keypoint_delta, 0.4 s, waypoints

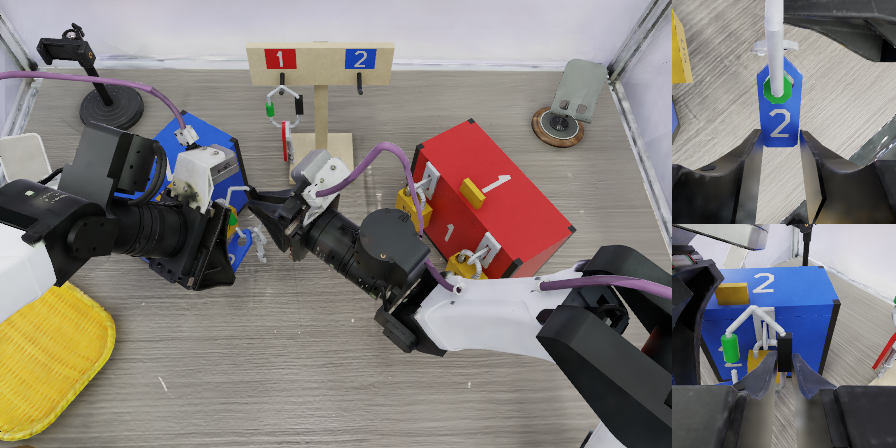R -84 541 329, -80 -7 59, 59 0 81, 10. L -137 583 256, 55 78 28, 76 -33 -57, 29. Camera 720, 2 88 48, 100 -2 0

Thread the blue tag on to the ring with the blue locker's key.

R500500500506500508494500492 L500516488492480553537460520
